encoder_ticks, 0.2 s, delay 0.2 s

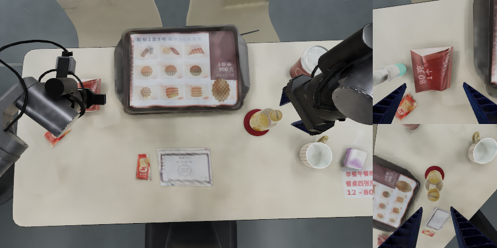R joints -60 -58 31 -97 -79 107 15, 385 -242 249, 1 0 -100, -87 -49 0, 51. L joints -47 59 -48 -88 51 71 50, 459 325 85, 32 12 -94, 0 -99 -13, 103. Camera 299 2 860, 10 0 -100, 0 -100 0
1363,1386,2396,941,1154,3268,2218,51,1518,2720,1498,1045,2626,2854,2616,103

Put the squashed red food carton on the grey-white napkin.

1363,1386,2396,941,1154,3268,2218,51,1511,2718,1501,1080,2622,2834,2635,103
